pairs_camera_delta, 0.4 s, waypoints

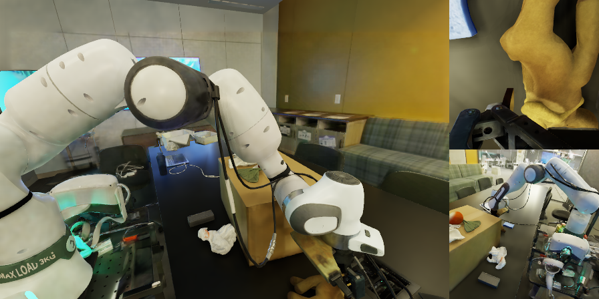R 317 385 518, 14 94 32, -24 -28 93, 85. Camera 613, -6 -95 -31

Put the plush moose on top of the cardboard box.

position x=+12 y=+46 z=+19 rotation rx=+0.5 ry=+0.4 rz=-1.1 grip=-1
